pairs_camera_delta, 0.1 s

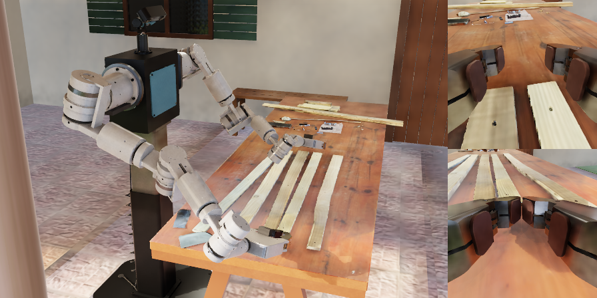R 208 304 1687, 53 6 85, 82 23 -53, 18. L 481 -24 2538, 42 4 91, 89 19 -42, 77. Camera 888, 0 -94 -34

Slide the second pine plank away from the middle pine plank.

R: position x=+1 y=+1 z=+0 rotation rx=-0.1 ry=-0.3 rz=-0.5 grip=+2 | L: position x=+0 y=+0 z=+0 grip=+4
